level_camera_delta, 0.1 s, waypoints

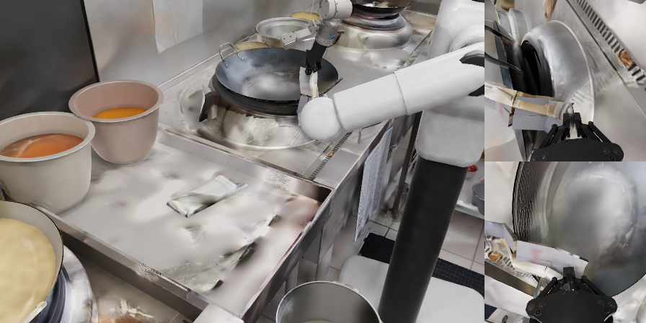R 226 620 1450, -22 93 31, -26 -36 89, 0. L 239 749 1308, -7 49 87, 15 86 -48, 9. Camera 875, 0 56 83, 100 0 0

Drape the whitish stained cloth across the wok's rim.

R500500500 L506477477500500500491
